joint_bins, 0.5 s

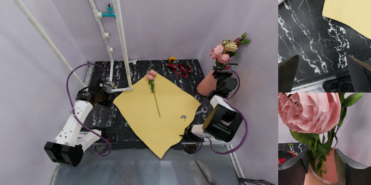R joints -33 79 40 55 -16 -7, 391 -508 300, 93 -27 26, -33 -92 21, 43. L joints -10 59 56 -58 0 18, 218 278 160, 48 -7 -87, -43 -89 -16, 86. Camera -122 25 852, 51 2 -86, 0 -100 -2

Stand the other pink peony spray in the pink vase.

131 60 116 50 125 121 127 128 128 128 128 128 128 255
